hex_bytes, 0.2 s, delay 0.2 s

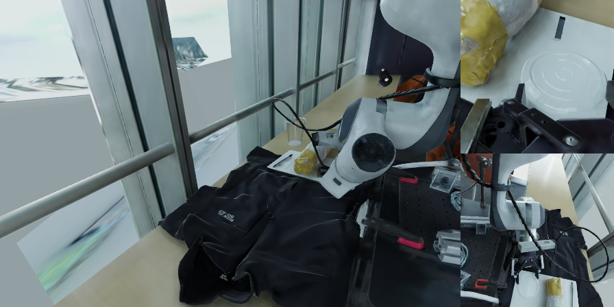R 327 401 629, 25 60 76, 96 -8 -26, 86. Camera 443, -3 42 90, 100 8 0

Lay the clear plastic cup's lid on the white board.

8047F97FF800800800249
